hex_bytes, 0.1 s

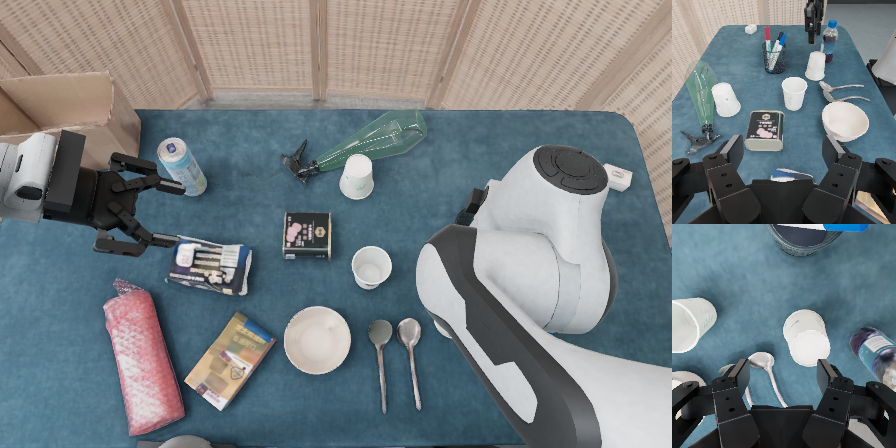R 209 684 161, -5 99 -12, 95 1 -31, 59. L -226 586 244, 82 57 3, 3 1 -100, 70. Camera 848, 1 93 37, 100 -1 0

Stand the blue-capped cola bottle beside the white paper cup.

7E18A77CC7F57CB8054B48008008008008008002BE
